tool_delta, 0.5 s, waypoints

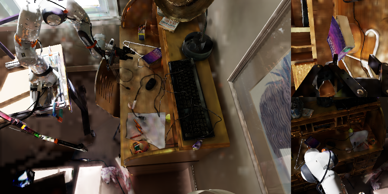R -107 1232 976, 95 29 -5, -29 96 2, 62. Camera 1320, -1 90 44, 100 1 0

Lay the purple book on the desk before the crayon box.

R502494589509490497501
